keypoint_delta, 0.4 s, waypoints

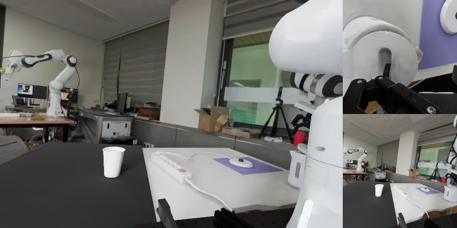R 638 95 809, -15 92 36, -36 -39 85, 87. Camera 311, 0 4 100, 100 -10 0

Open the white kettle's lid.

R485497540537479406532558432
